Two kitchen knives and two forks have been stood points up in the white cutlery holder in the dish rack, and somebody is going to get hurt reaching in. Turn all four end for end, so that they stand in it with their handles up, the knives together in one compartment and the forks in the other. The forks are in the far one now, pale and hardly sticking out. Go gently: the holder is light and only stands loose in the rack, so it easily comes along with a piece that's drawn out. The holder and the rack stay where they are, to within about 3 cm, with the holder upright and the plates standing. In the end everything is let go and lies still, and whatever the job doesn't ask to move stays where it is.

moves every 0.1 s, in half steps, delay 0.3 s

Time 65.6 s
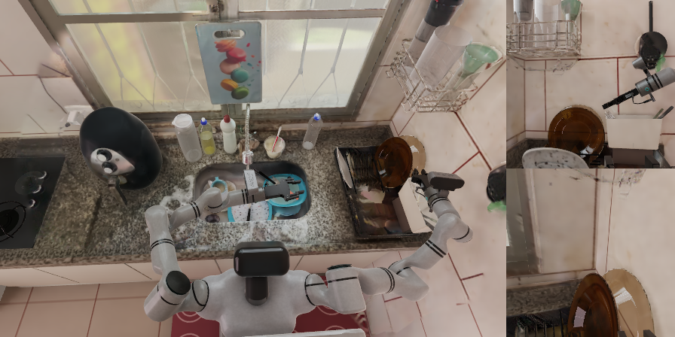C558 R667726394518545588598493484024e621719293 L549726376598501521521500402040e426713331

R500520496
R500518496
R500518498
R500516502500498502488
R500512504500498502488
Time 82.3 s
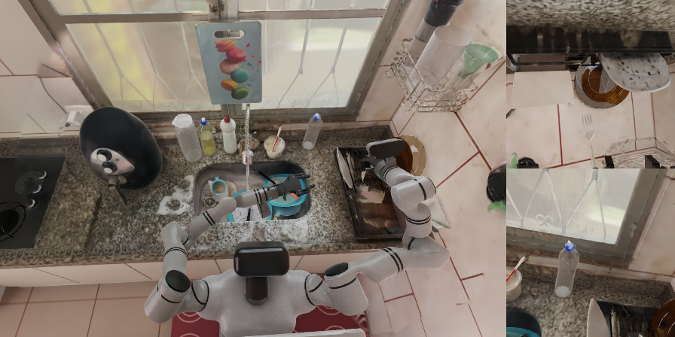C558 R607698392505566575597480511002e623687309 L559725381595502532468494595040e439731324

R547488512499510492499 L493504491496504498500
R561490513497512490499 L489502489498506498500
R573490512497514488499 L485504491496506498500e486500497
R542490507500508494499 L492504493e488494501
R542500499500508496499 L491504493496502500500
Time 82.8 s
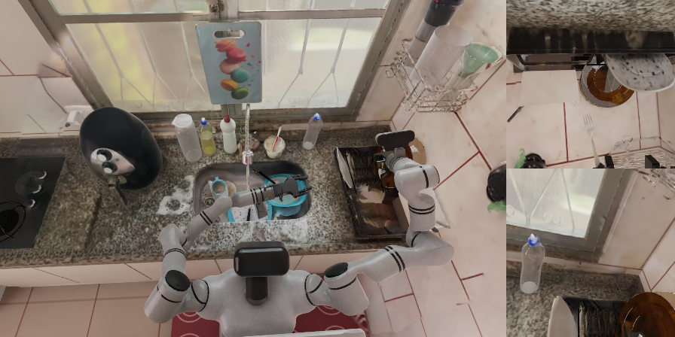C558 R622696396520568571596471501002e622681309 L556725379596501528472495596040e438732322

R561506495500508494499 L489504493496504500500
R577512490499512492499 L485504491496506500500
R547508492498508496499 L488504495
R543510489500506498499 L490504495498502500500
R549510488500506496499 L491502493498504500500
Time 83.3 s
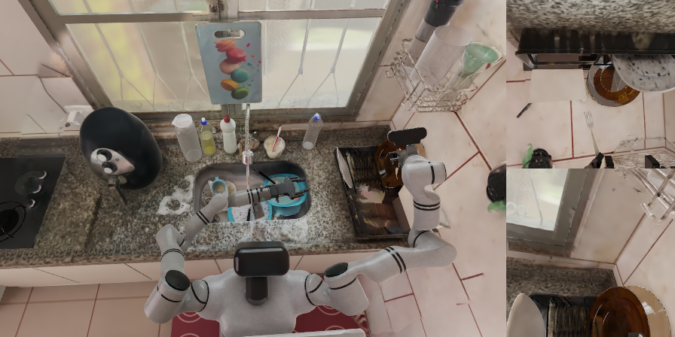C558 R637696396530567568593465493002e623680307 L554725377597500524476498597040e436732322

R553516486498508496499 L491502493
R539512491 L490504495498502500500
R533510493500504498499 L492502495498502498500
R523508494 L494502498
R516506495 L498504498496502500500
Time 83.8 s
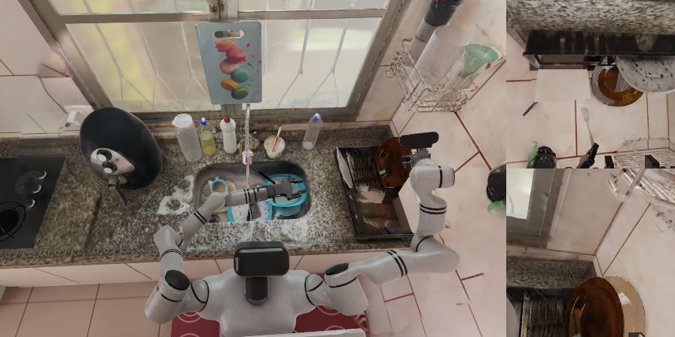C558 R648698394536566566591461488002e624681304 L551726376598500522478499598040e434733321

R516504497 L498502496
R516506495500502500499 L498500496
R514506497 L496500496
R514504497500502498499 L496502498
R514504497 L496504498498502500500
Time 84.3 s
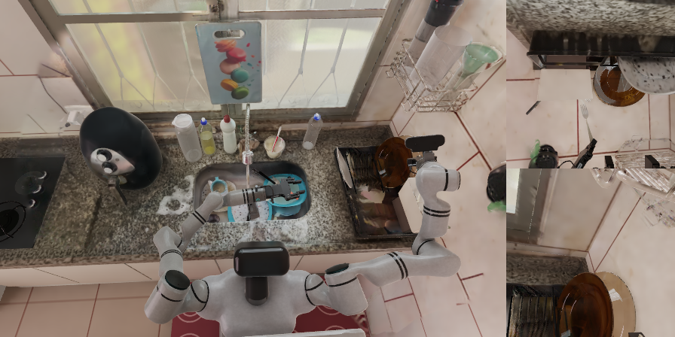C558 R654700392538566565591460487002e625683302 L550726375598500520480500598040e434733321

R512504497 L498502496
R506502498
hold
hold
hold
